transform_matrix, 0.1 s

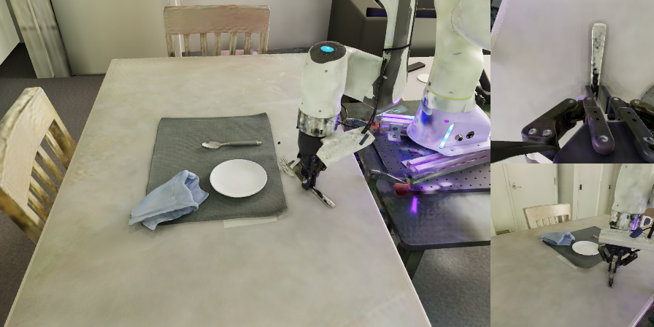R 365 138 14, 0 0 -100, 86 51 0, 16. Camera 576 875 689, -6 -77 -63, -100 7 0
matrix: -0.509 0.861 -0.002 0.365 0.861 0.509 -0.005 0.138 -0.003 -0.004 -1.000 0.014; gripper: 0.016

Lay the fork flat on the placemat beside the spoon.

matrix: -0.509 0.861 -0.003 0.365 0.861 0.509 -0.005 0.138 -0.002 -0.005 -1.000 0.014; gripper: 0.000
